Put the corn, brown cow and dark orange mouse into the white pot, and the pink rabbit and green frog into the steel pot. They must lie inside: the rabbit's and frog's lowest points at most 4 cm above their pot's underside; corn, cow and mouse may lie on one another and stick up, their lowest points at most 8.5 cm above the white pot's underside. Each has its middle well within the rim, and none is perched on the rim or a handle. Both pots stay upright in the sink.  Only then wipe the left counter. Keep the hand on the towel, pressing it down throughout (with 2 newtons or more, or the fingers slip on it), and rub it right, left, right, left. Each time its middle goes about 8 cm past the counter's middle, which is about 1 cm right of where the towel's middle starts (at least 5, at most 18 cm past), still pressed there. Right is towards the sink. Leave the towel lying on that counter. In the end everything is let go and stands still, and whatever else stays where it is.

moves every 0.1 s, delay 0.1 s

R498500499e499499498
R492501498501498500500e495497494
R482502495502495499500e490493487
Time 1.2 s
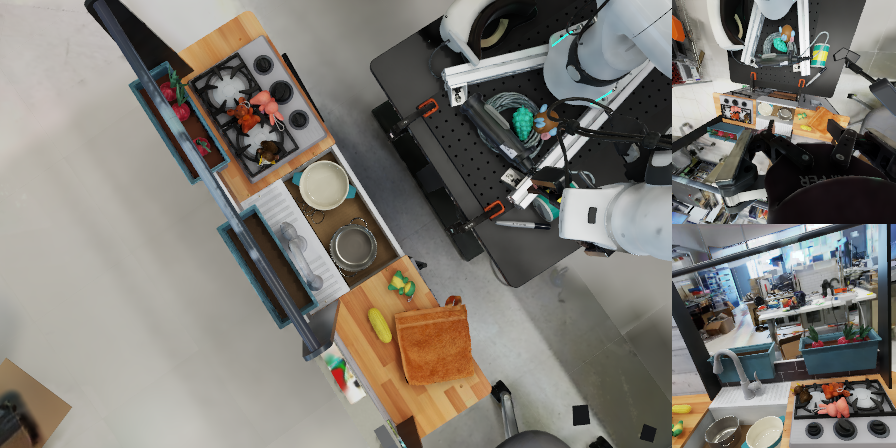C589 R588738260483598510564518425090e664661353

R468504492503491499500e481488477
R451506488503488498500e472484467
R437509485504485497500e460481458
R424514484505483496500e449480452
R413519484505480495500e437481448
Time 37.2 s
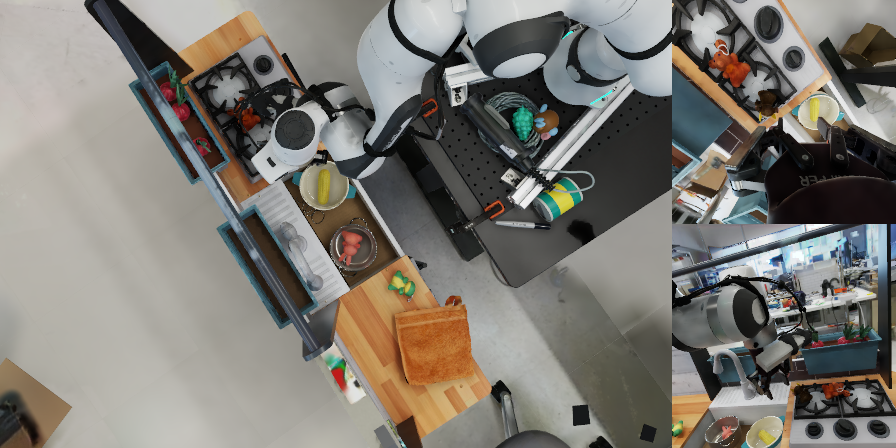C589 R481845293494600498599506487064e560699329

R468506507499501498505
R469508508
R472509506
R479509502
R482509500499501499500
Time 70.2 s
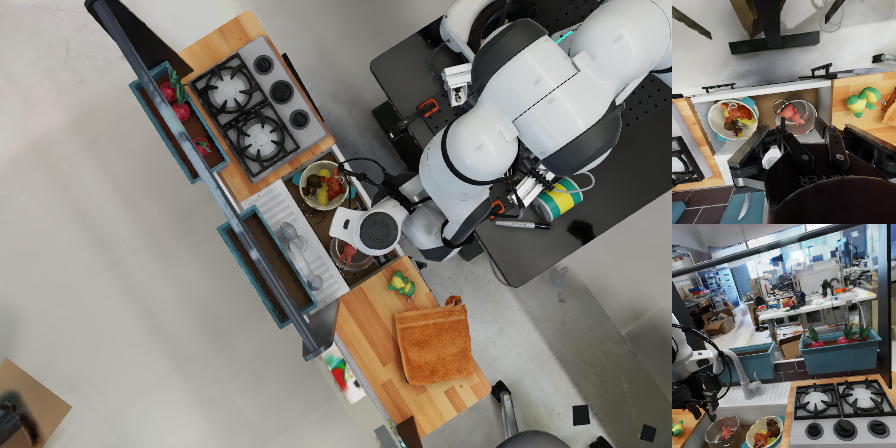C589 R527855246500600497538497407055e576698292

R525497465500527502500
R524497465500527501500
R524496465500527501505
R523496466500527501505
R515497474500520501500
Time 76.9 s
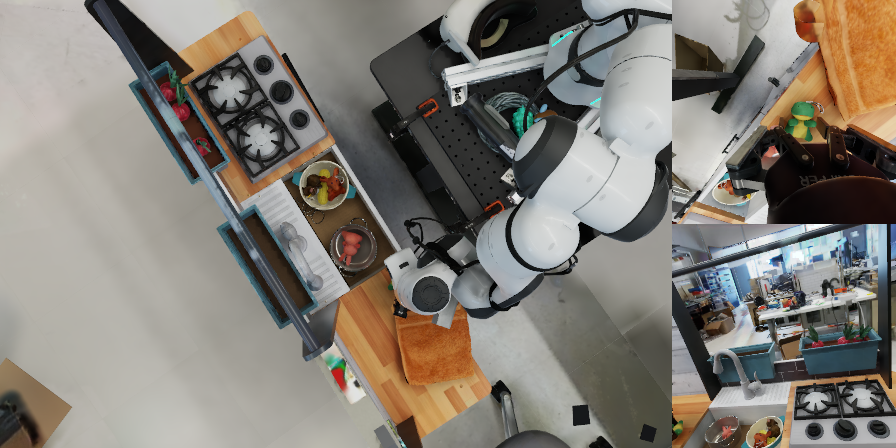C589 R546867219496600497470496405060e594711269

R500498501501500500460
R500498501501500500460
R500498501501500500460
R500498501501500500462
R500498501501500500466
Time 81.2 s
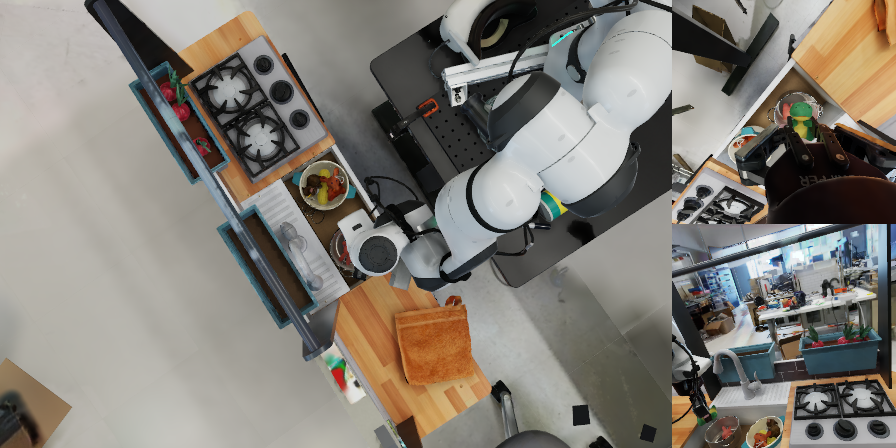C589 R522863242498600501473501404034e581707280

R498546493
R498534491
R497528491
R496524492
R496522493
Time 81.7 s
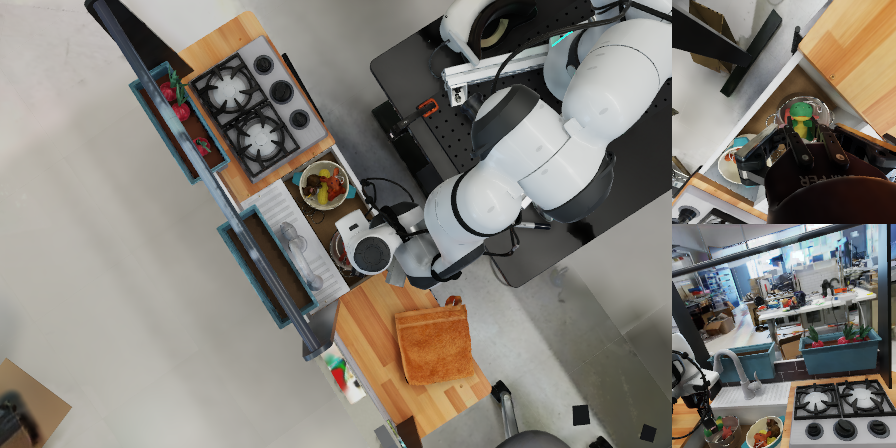C589 R522874242500600502474502403034e579717278

R497521494
R497521494
R497519494
R497518494
R498518494
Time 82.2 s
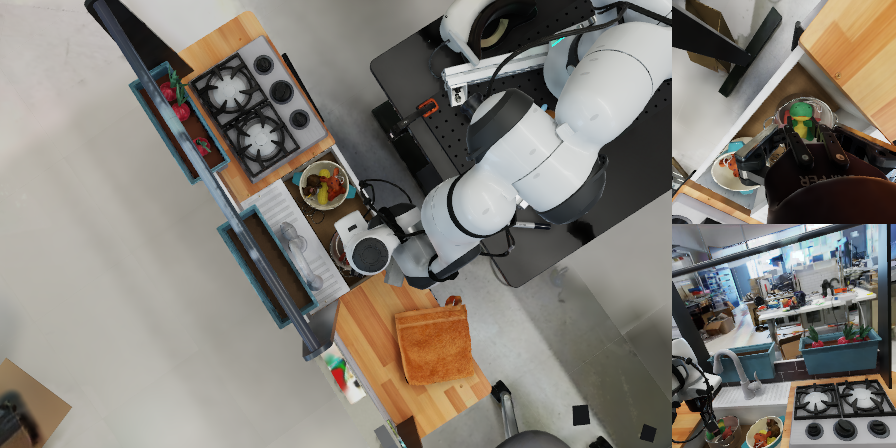C589 R522878242500600502474502403034e578721278

R498518495497501500490
R498515495497501500515
R499513495498501499515
R499510495498501499515
R498509494498501499508
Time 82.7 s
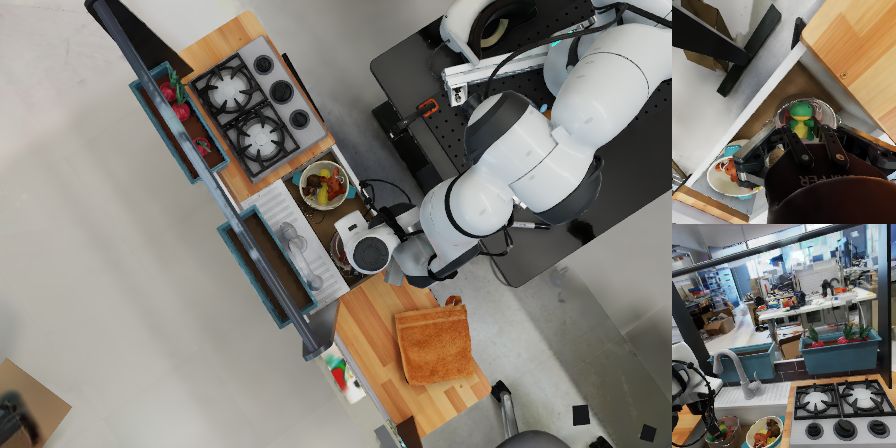C589 R522880242499600502474502403049e578723278

R499508495
R499509495
R500508497
R499507498
R499504499
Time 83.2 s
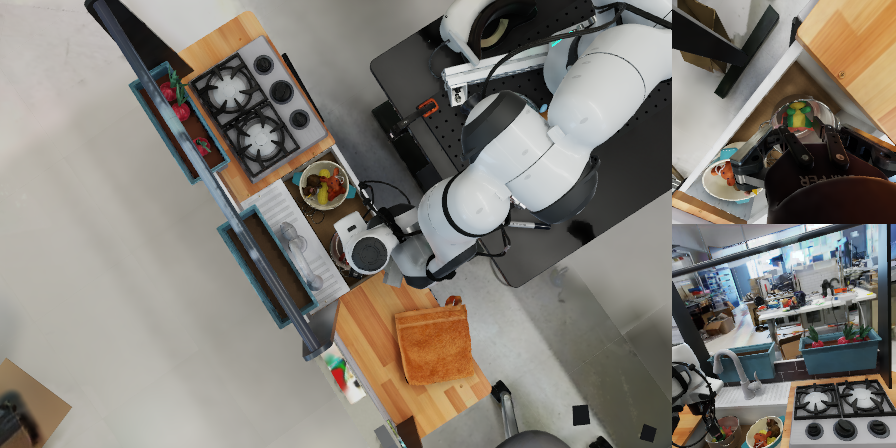C589 R521882241500600501473501404049e577724278

hold
hold
R501498499
R501498500
R501498501
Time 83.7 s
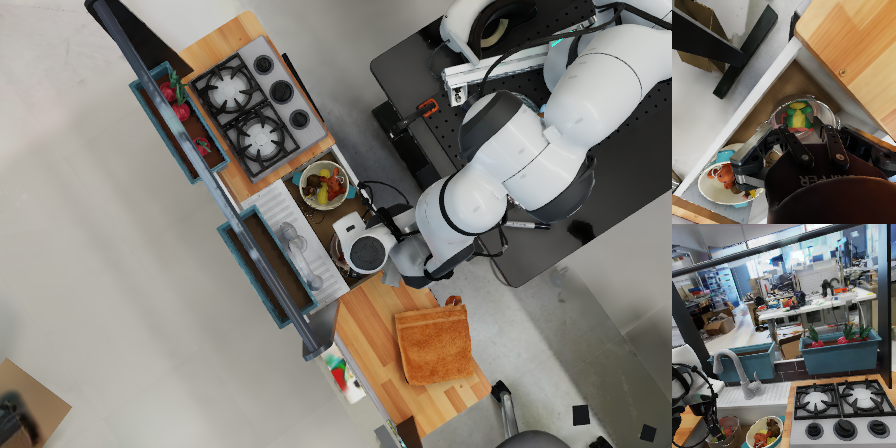C589 R521883240500600500473500404049e577724279

R501498501
R501498501
R501498501
R501498501
R501498501
R501498501
R501498501
R501498501
R501498501
R501498501
R501485501
R502471501
R503449502
R505431504
R515425496
R525424488502499498500
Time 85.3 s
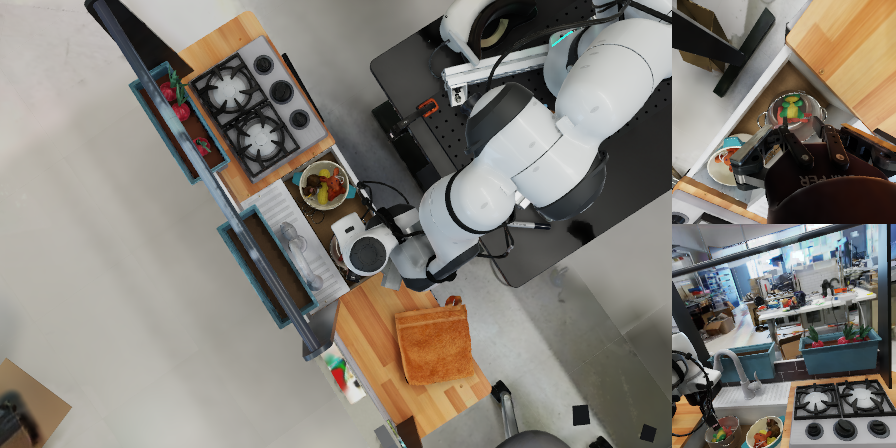C589 R520868238499600498474498404048e579714279

R534444478502496497500
R538465473502495496500
R538483471502494497500
R527495480502496498500
R525500478502496498500
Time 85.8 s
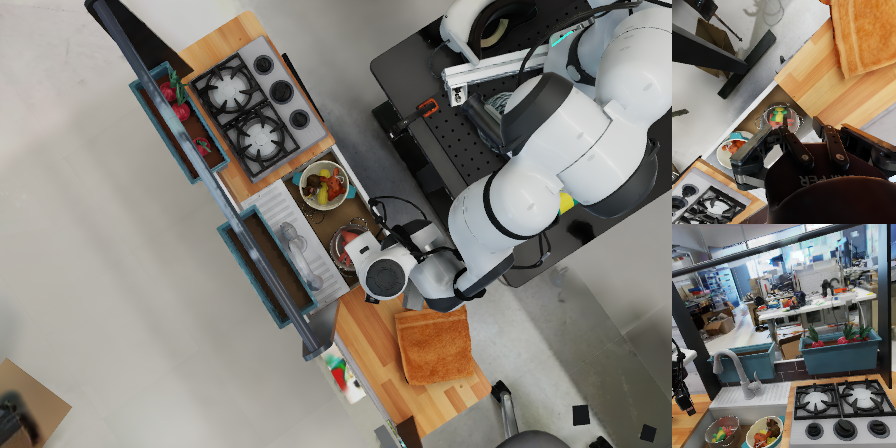C589 R531852227503600498482499402048e587701279

R524501475502495497500
R526501468502494497500
R519501471501496497500
R519502468501496498500
R520504466501495497500
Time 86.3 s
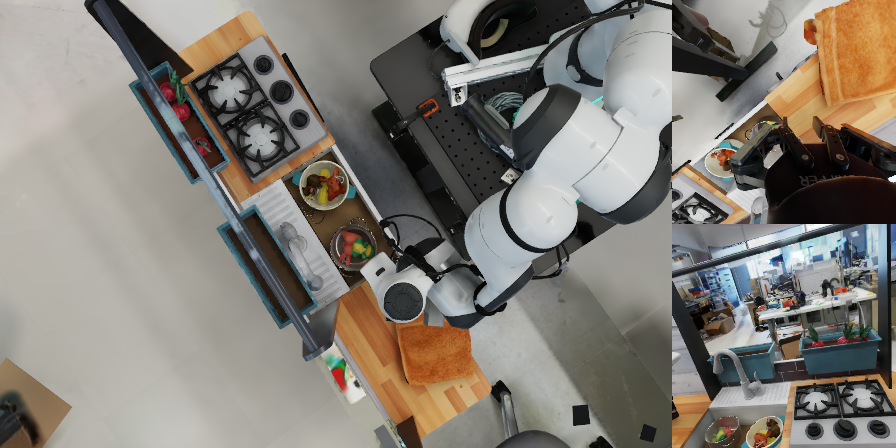C589 R541851217506600499491500400048e590701276

R523505462502494497500
R517507468502495498500
R517509466501495498500
R519510465501495498500
R522510461501494498500
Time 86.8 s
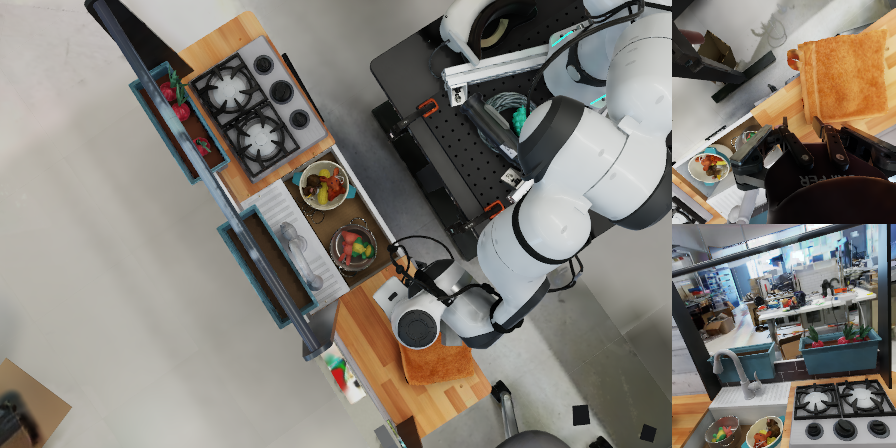C589 R551850206510599500500500400048e593702273

R516510467501496498500
R517510466501495498500
R515510468502496498500
R515510468502496499500
R513510470501496499500
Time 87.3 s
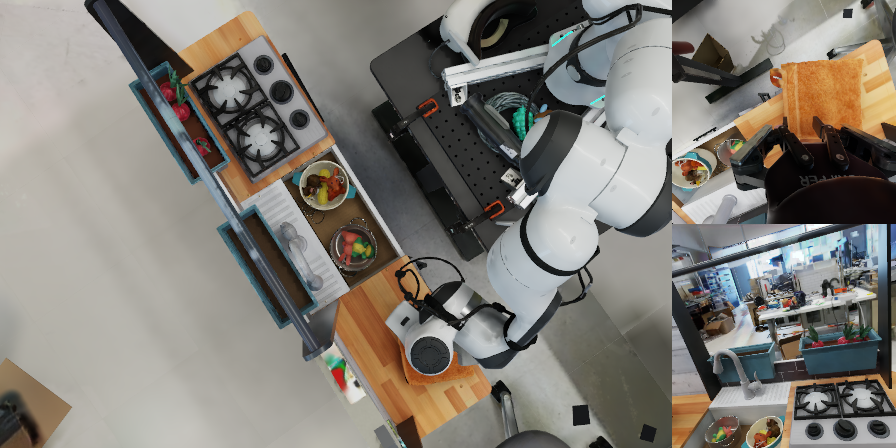C589 R559850195514599501509500400048e595706270

R511510474501497499500
R505510482
R503510485
R502510487501500500500
R503509486501499500500
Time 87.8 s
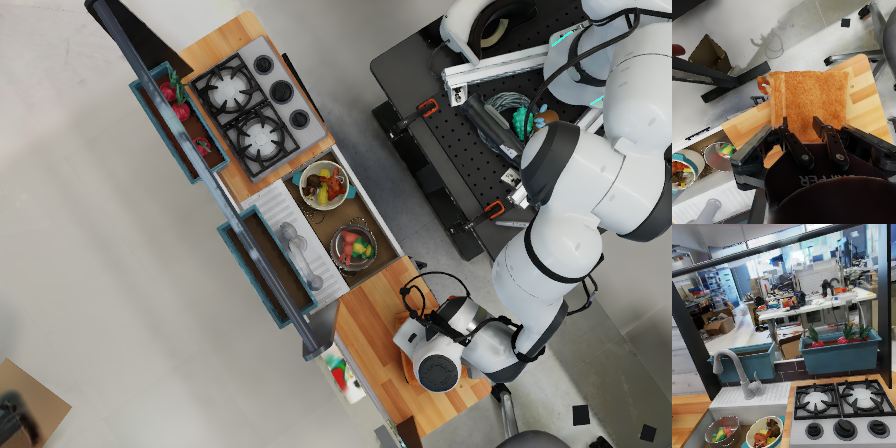C589 R563851189515599501513499401048e597709268

R504509486
R505508486
R505508487502499500500
R504508488
R502509490
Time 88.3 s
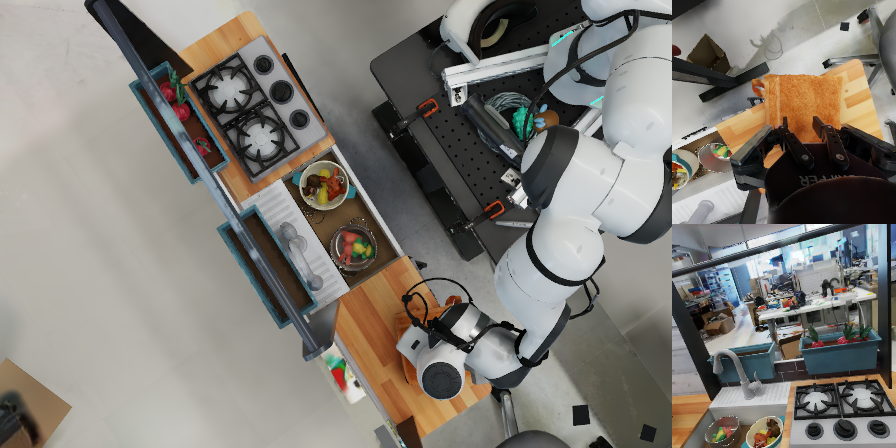C589 R565851186516599502515499401048e597711267

R500509492
R498509494
R498509495
R498508496
R498507496
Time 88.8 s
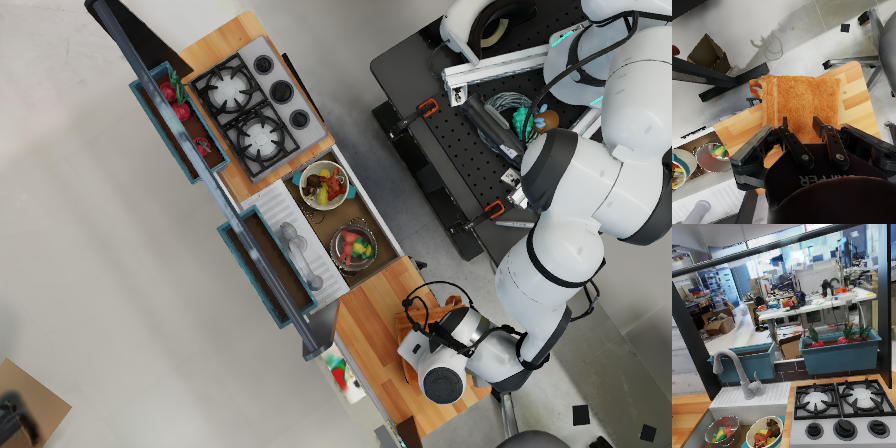C589 R566851185516599502516500401048e598713266

R499505497
R500503498
hold
hold
hold
